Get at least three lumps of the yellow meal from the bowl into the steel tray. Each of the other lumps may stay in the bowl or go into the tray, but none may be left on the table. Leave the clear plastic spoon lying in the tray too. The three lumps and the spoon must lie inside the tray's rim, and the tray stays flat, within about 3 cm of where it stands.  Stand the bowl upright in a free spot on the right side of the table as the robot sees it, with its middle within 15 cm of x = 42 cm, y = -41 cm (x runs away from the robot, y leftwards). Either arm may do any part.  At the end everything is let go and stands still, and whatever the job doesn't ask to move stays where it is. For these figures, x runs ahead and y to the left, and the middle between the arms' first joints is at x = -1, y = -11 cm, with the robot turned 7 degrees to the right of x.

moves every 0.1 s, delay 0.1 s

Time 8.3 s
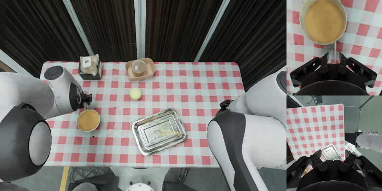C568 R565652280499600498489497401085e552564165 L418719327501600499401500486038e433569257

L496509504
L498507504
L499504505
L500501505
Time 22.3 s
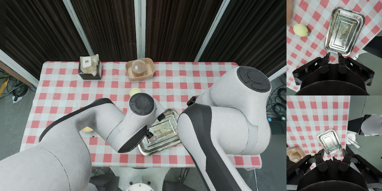C568 R537658286482598495495494400066e556560174 L494692289497600500562502421028e437557217

R458512518497500508494 L468480498500489497506
R453514519497499509494 L463479498499487497506
R462512516498499507500 L472483499499489497500
R460513516497499507494 L470483499500488497508
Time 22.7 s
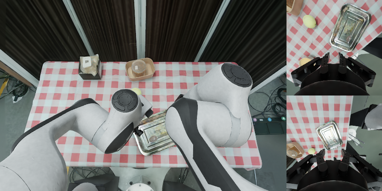C568 R526661289475597494497493400060e556559181 L483687289497600500569502428034e431557208

R458514517497499508494 L468483499500487497508
R452515518498498509494 L463482499500486497507
R461513516498498507500 L471485500500489497500
R460515517498497507494 L469484500501489497508
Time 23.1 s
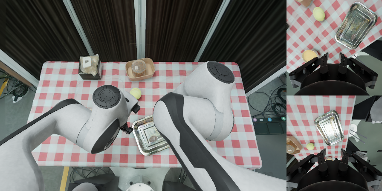C568 R513664292468595492498491400054e556557190 L471682289498600499579501439042e426558200

R458515518498497508494 L466484500501488498508
R453516519498497509494 L460483501501487498508
R462515516498498507500 L468486502501490498500
R460516517498498507493 L466486502502490499509
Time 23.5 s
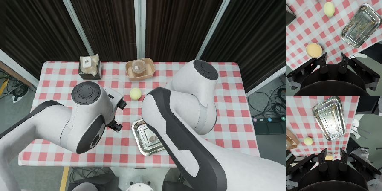C568 R504667295463592490501490401048e554557197 L462678290499600499585500447050e424560193

R458517518498498508493 L464486502501489499508
R453518519499497509493 L458485502501488499508
R461516516499498507500 L467487502501490499500
R460517517499498507494 L465487503502490499510
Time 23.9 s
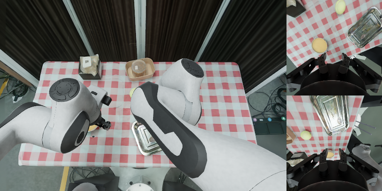C568 R493670298457590488503488401041e552557206 L450675290499600498591500458058e423562187

R457518517498498508494 L464488502502489499510
R453518518499497509494 L458487503501488499509
R461516516499498507500 L467489502501490499500
R460518517499498508495 L465488503501490500510
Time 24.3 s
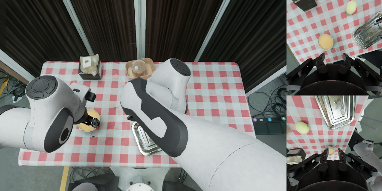C568 R482674301451586486505487401035e548558214 L439672291500600499595500469068e424563182

R457519518499498508495 L464487504501490500511
R453521519499498509495 L458486505501488500510
R461518517499498507500 L466487506501490499500
R459520517499498508500 L468487506501491499506
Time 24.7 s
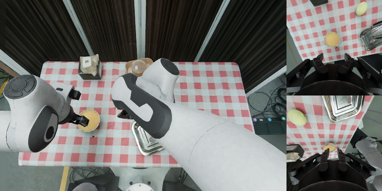C568 R471677304446583484508486401030e545561222 L428670291499600499598500479078e426564179

R457521518499498508500 L470487507501492499506
R453522519499498509500 L468487507501492500505
R461519516499498507500 L474489507501493500500
R459521517499498508500 L480490506500495500500
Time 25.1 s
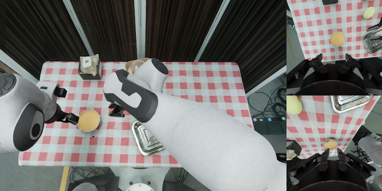C568 R461681307441579482511486402030e541564231 L419668291500600500599500489084e428564179

R457522517499499509500 L485492506500496500500
R453523519500499510500 L486493506500497500500
R461520516500499507500 L488494507
R460523516500499507500 L491494507
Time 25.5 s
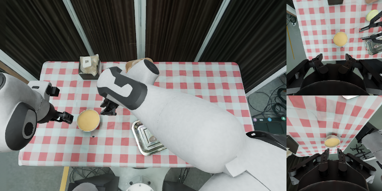C568 R451686309436574479514485402030e537570239 L415667291500600500600500493084e429564179

R458524517499499508500 L494495507
R456525518500499509500 L496495507
R462523516500499508500 L496496506
R465523516500500507500 L496496506
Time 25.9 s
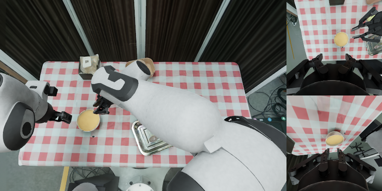C568 R441691312432570477517485403030e533576247 L414667291500600500600500494084e429564179

R470521514500500506500 L496496506
R472518513500500505500 L497498505
R475516512500500505500 L498501503
R478514511501500504500 L499503502
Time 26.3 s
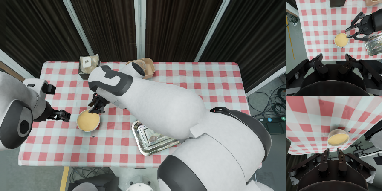C568 R434696314430567476519485403030e530582253 L413665292500600501600500494084e429564179

R481512509501501504500 L500503501
R483511509501501503500
R484511508501501503500
R485511508501501503500
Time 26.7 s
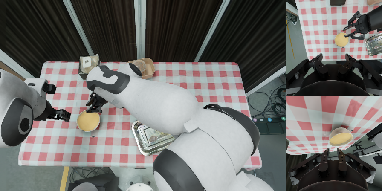C568 R430699315428565475519485403030e528585255 L413666293500600499600500495084e429563181

R485512507501501503500
R487511507
R489509506
R491507506
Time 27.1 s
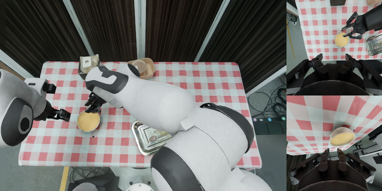C568 R428700316428565475520485403030e528587256 L412666293500600499600500494084e429563181

R492505506
R492504505
R492504505
R493505504
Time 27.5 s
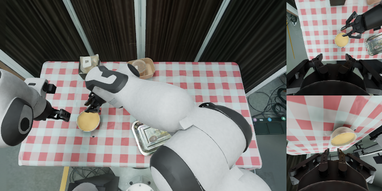C568 R428701316427564476519485403030e527588257 L412666293500600499600500494084e429563181

R495505503
R497503502
hold
hold
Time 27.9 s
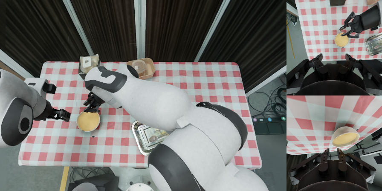C568 R426702317427564477519486403030e526589258 L412666293500600499600500494084e429563181

R501497500
R501498499
R502498499
R502498498
R502498498
R502498498
R502498498 L501501499
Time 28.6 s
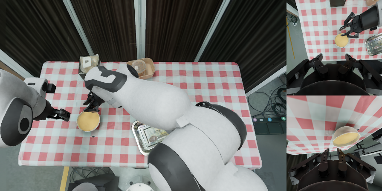C568 R426702318426564477519486403030e526590258 L412666293500600500600500494084e429563181

R502498498 L501501498
R502498498 L501501498
R502498498 L501501498
R502499498 L501501499
R502499498
R502500498
R502500498
R502500498
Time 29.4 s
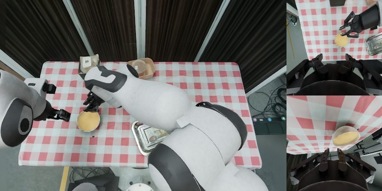C568 R426702318426564477519486403030e526589258 L413666293500600500600500494084e429564180

hold
hold
hold
hold
